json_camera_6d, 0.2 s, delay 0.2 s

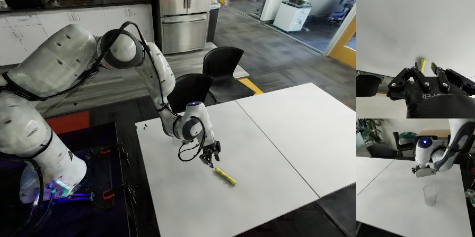R 186 227 885, 34 85 40, 69 -51 51, 50. Camera 849, 1 -69 -72
{"arm": {"position": [0.186, 0.227, 0.885], "rotation": [-0.638, -0.104, 0.763, 0.692, -0.511, 0.509], "gripper": 0.050}}

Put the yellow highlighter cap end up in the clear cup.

{"arm": {"position": [0.193, 0.236, 0.889], "rotation": [-0.631, -0.095, 0.770, 0.693, -0.514, 0.505], "gripper": 0.050}}
